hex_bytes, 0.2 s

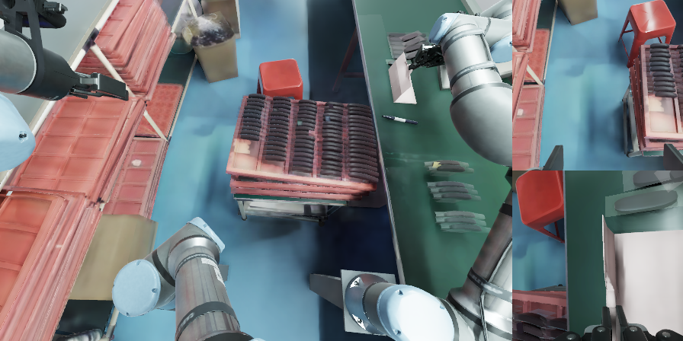R 596 650 724, -37 89 25, 91 40 -10, 8. L -331 335 328, 3 87 49, 99 2 -10, 88. Camera 758, -4 92 40, 100 5 0

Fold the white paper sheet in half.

7F296B84D8607FB816FF3800800800800800800000
